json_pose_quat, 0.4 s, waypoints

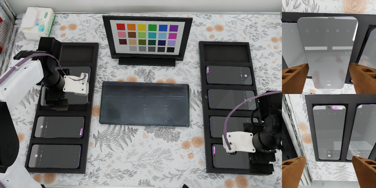R 168 -309 92, -3 0 -100, 100 -2 -3, 87. L 365 286 63, 10 0 -100, -99 -6 -10, 75. Camera -6 -3 863, 42 3 -91, 2 -100 -2
{"right": {"position": [0.168, -0.309, 0.092], "rotation": [0.011, -0.714, -0.700, 0.011], "gripper": 0.087}, "left": {"position": [0.365, 0.286, 0.063], "rotation": [0.034, -0.726, 0.686, -0.036], "gripper": 0.075}}

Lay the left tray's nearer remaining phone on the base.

{"right": {"gripper": 0.089}, "left": {"position": [0.365, 0.176, 0.074], "rotation": [0.032, -0.873, 0.485, -0.035], "gripper": 0.063}}
